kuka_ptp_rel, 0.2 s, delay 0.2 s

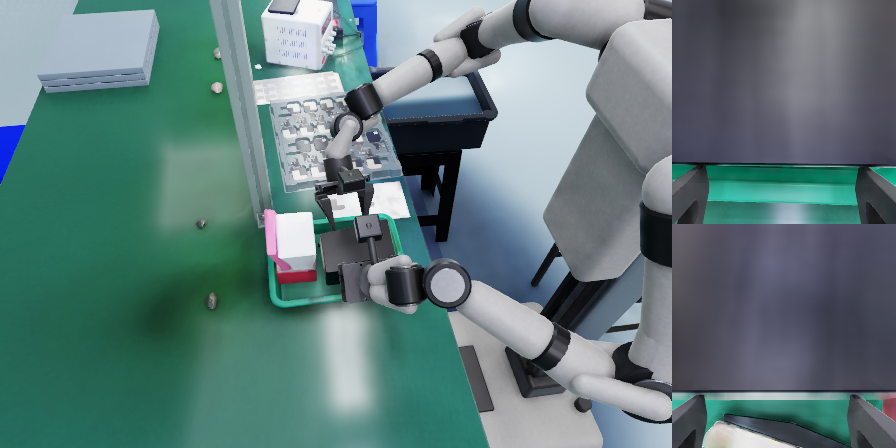R joints -11 54 -24 -111 3 6 -72, 408 -117 90, -10 68 -73, 99 15 0, 63. L joints 1 33 -26 -130 -28 39 -76, 395 7 87, 2 -62 -78, -100 -4 1, 64. Camera 512 477 834, -8 -62 -78, -99 13 0

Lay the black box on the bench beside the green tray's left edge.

R: PTP_REL {A1 -1.22, A2 -4.36, A3 -3.19, A4 -0.79, A5 -2.80, A6 4.73, A7 1.49}
R: GRIP(63.1)
L: PTP_REL {A1 2.49, A2 3.70, A3 6.46, A4 -0.93, A5 3.83, A6 -3.98, A7 -1.63}
